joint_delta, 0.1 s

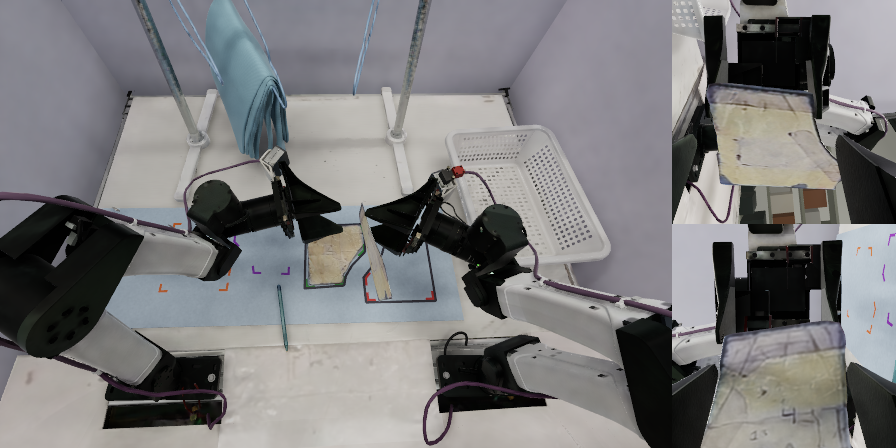R joints 19 75 15 59 -42 84, 239 -74 198, 48 88 -1, 8 -6 -100, 86. L joints -29 100 30 76 48 -91, 250 -3 199, 23 -97 7, -7 6 100, 90. Camera -10 7 692, 44 -3 -90, -1 -100 3

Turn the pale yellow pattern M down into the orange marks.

R503496492515498502460 L478519532478482509501
